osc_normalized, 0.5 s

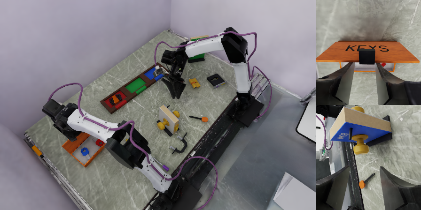R 277 -52 111, -29 86 -42, 58 -20 -79, 57. L 465 404 119, 42 4 -91, 10 -100 0, 39. Camera -47 446 939, 36 -41 -84, -75 -67 0

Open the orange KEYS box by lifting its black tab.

[0.000, 0.000, 0.000, 0.000, 0.000, 0.000, -0.25, 0.087, 0.007, -0.001, -0.002, 0.004, 0.000, 0.14]
